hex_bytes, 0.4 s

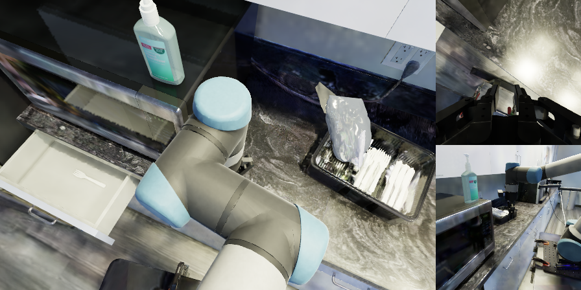R 6 573 235, 0 100 4, 98 0 21, 23. Camera 984, 0 87 49, 100 0 0

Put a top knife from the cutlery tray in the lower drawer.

89AE2D8B87D8850ACDBB2
